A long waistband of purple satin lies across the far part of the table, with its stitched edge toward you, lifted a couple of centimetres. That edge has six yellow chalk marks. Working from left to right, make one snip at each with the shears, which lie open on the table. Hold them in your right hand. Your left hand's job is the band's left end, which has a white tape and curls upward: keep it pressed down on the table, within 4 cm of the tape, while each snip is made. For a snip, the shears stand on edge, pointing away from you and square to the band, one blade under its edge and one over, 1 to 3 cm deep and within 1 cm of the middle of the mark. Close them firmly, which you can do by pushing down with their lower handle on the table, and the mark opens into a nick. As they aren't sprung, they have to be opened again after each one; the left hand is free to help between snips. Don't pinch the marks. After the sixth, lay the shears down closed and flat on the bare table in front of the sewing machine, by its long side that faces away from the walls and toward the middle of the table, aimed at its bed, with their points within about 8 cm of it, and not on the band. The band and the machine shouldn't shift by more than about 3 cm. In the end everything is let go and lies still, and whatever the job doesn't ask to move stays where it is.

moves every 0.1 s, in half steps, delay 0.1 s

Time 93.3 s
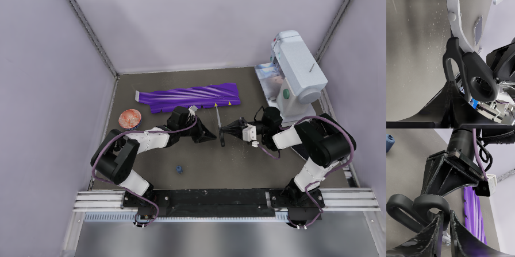C560 R511694353401501488491428569011 L507706352581553527552415511000

L504494501
L504496501
L504496501
L502496501
L503496503
L502498501
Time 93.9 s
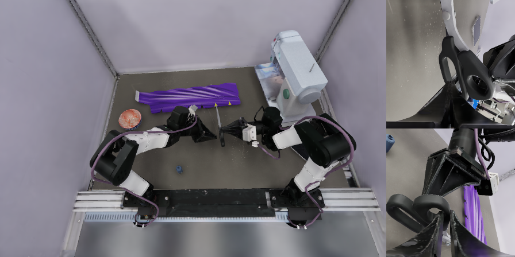C560 R511694353401501488491428569011 L507706352581552527551415510000

hold
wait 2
L516506497
L530510495
L544512495
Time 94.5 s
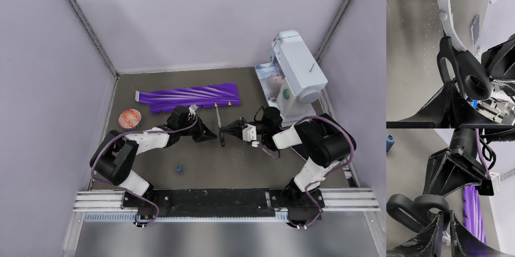C560 R511694353401501488491428569011 L508705352582552526551414510000

L549514502
L532518511502492499500
L518520518504490499500
L508524521505490496500
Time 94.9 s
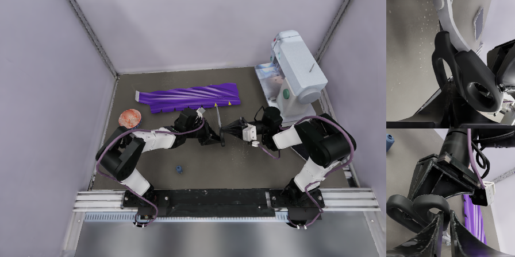C560 R512694353401501488491428569011 L514708349582553522552415510000

L505536517504492499500
R497500497 L503550516504492499500
R496500495 L499560517504492499500
R496500495 L497558518504492499500
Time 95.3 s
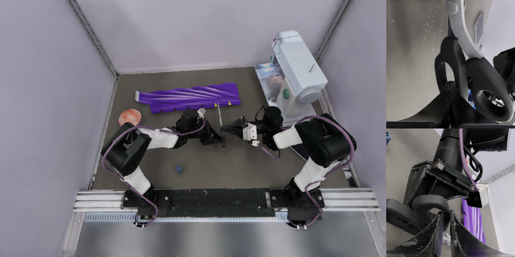C560 R512694354401501490492428569011 L515712351582552524551414510000

R496500495 L493554519502492501500
R496498495 L492540517502492501500
R496496495 L490530515502492501500
R496496493 L454510505501492504500
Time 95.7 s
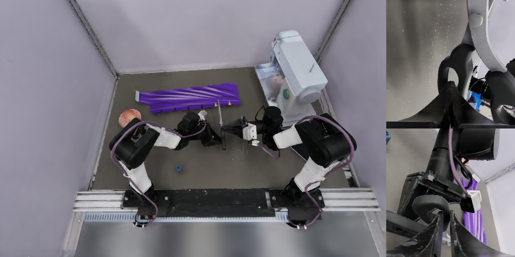C560 R512694354400502491492429570011 L516717352583550523550414509000

R495496491 L418492497501492504500
R496496493 L396500510508488514500
L393508525517486524500
R503498503 L383522549526486538500
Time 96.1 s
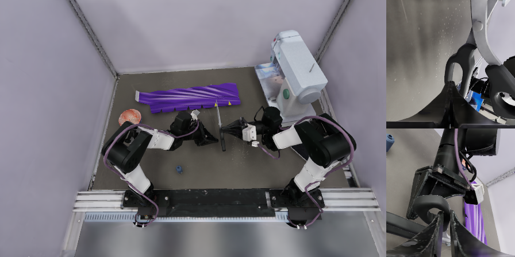C560 R511694353401501488491428569011 L507714354582550529550414508000

R504500505 L362544561528482554500
R502504508502502501491 L334552574529480569500
R501508510 L325546578531484576500
R500520513504502501491 L328536573527494584500
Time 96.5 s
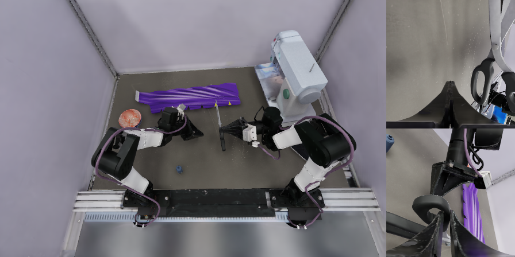C560 R511693353401501487491427567011 L489717364568560543566424502000

R498534515 L328534567521500587500
R498546515497502497491 L328528559512508590500
R500550515 L328528553504514593500
R500548515497500497491 L332526551494522592500
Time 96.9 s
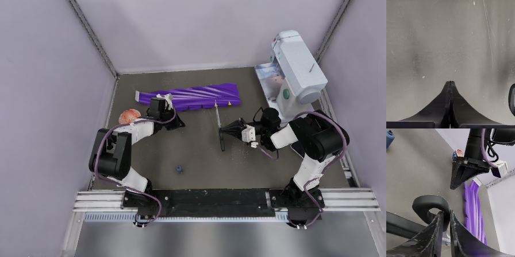C560 R511697354401501487490427568011 L467717379544572554588452493000

R501550516497500497491 L334530547485526592500
R500544515494500495491 L341524549480530587500
R501540512494502495491 L346518551476530582500
R504530507493502496491 L362506576484516561500
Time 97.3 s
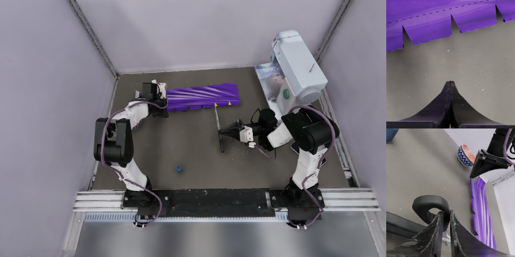C560 R510703355401502486489429570011 L446717392520583552598488482000

R505526503491502496491 L375500599493500542500
R505522503493502496491 L378500611501486525500
R505518503493502496491 L380502617506478515500
R505518503493502496491 L382500622515468502500
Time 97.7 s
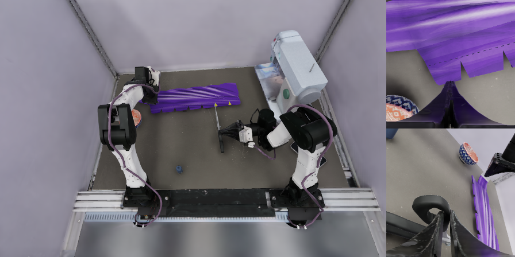C560 R510705356401503486488430570011 L430714412507584553598505480000

R505518503493502496491 L381498629522460491500
R504516501495502497491 L381510618522460489500
R502514501495502497491 L379518613522462489500
R502512499 L411546572510474491500
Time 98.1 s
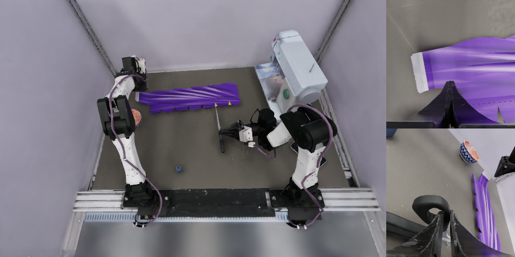C560 R510706356401503487488431571011 L413713433498578563600505496000

R502506499 L444568537500482492500
R500504500 L477580500490490493500
R500504500 L494578487486494494500
R500504500 L501566477486496494500
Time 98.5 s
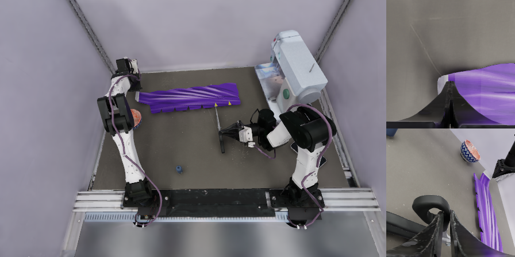C560 R510706356401503487488431571011 L404722439495578563600502505000

R500504500 L503564466484494494500
L503562462484494494500
R500504500 L502564458484494494500
L501550468487496498500
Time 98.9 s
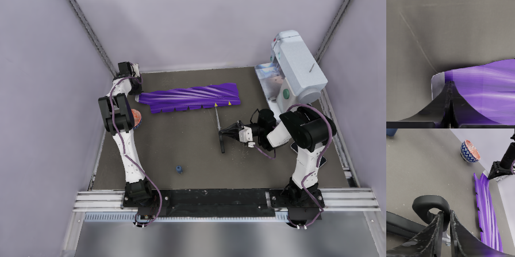C560 R510706356401503487488431571011 L405727436497581559600501505000

L498536478491496498500
L497526484496496499500
L498526486496496499500
L498526486496496499500
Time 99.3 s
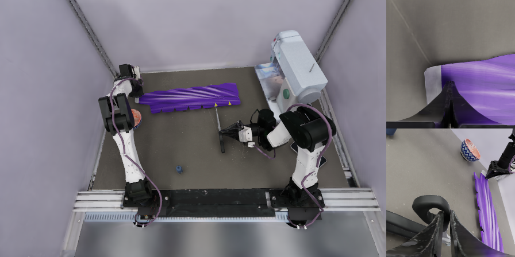C560 R510707356401504487488431572011 L405730434497582557600500505000

L496520487496496499500
L496518487496496499500
L497514488496496499500
L497512488496496499500
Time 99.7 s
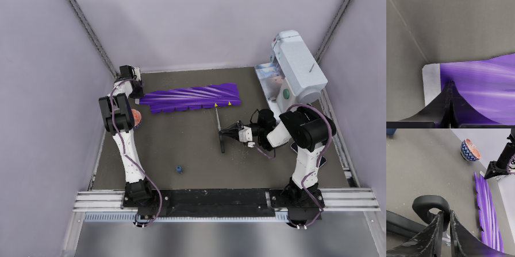C560 R510707356401504488488431572011 L405731434497582557600500505000

L497512488496496499500
R498508513493502498491 L497512488494498500500
R496514528488504495491 L497512488494498500500
R494512537493500496491 L497512488494498500500
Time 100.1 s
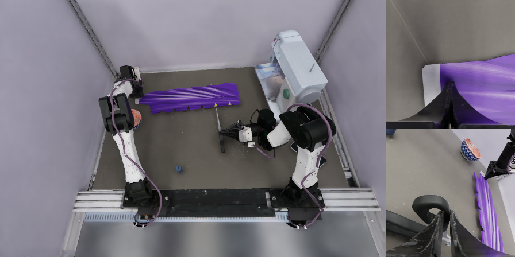C560 R510707357401504488488432572011 L405731434497582557600500506000

R495510541497496497491 L497512488494498500500
R499502532500498500491 L497512488494498500500
R500496523502502501491 L497512488494498500500
R500492508524500505491 L499510490
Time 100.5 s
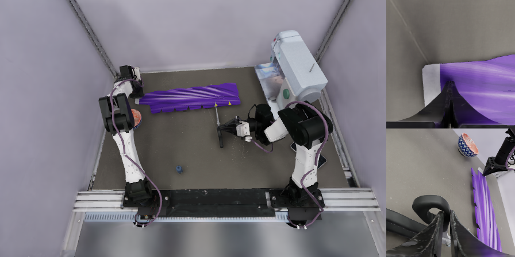C560 R509707363401504488488432572011 L405731434497582557600500506000

R501488504546500509491 L499510490
R503506497535498506491 L501510489
R506520486517498501491 L501510489
R514564469480502489491 L502510491
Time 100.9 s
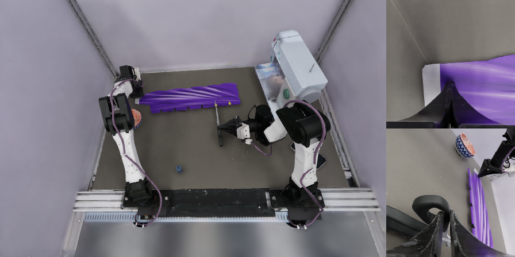C560 R509709363401504488489425566010 L405731434497582557600500506000

R522602454450506479491 L502510491
R530638433425508470491 L502510491
R539666413401510460491 L502510491
R537650418406510463491 L502510491
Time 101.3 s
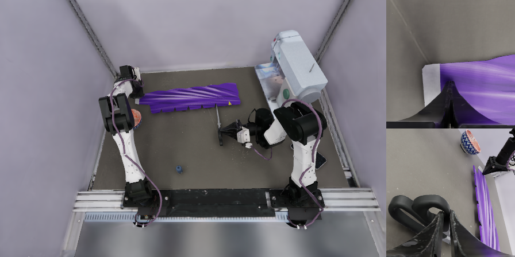C560 R510713361401506489488426566010 L405731434497582557600500506000

R537648418408510462491 L500510492
R524600445439506476491 L500508492
R511550474471502488491 L500508492
R504522486495500497491 L500508494
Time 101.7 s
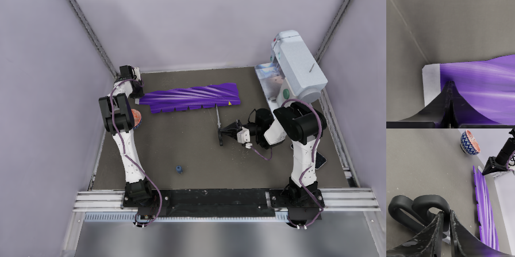C560 R510713361401506489488425565010 L405731434497582557600500506000

R499494498516496506491 L500508494
R499496498514496504491 L502508493
R499498498511498503491 L500508494
R499498498507498502491 L500508494
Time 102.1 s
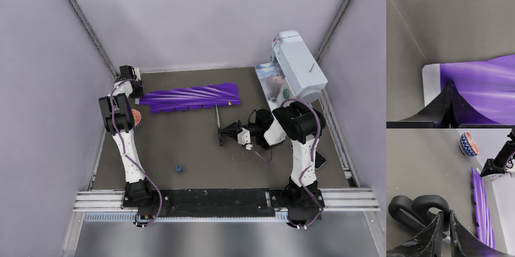C560 R510713361401505488489423563010 L405731434497582557600500506000

R499498498507498502491 L500508494
R500498500507500502491 L502508493
L502508493
L502508493
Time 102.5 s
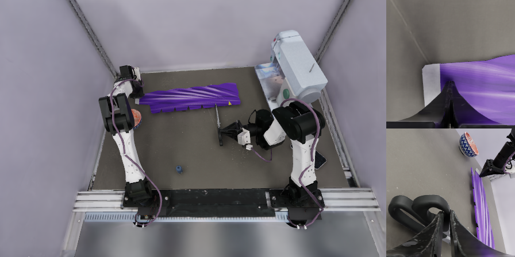C560 R510713361401505488489423562010 L405731434497582557600500506000

L500508494
L500508494
L500508494
R501488496491498498491 L502488493500500500500
